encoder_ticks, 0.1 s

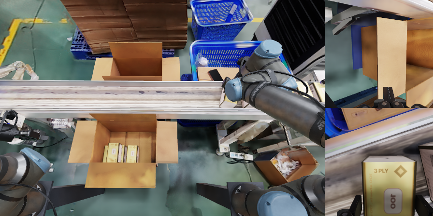R joints -74 -102 -118 -51 91 33, 506 -464 79, 1 0 -100, -30 -96 0, 75. L joints -33 -89 -145 -73 70 64, 271 478 29, 0 -67 -74, 0 -74 67, 0. Camera 99 -99 802, 40 0 -92, 1 -100 0
1209,889,708,1471,3086,2426,75,1675,1041,393,1219,2847,2775,0

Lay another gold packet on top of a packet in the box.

1209,886,705,1477,3086,2426,74,1675,1041,393,1219,2847,2775,0
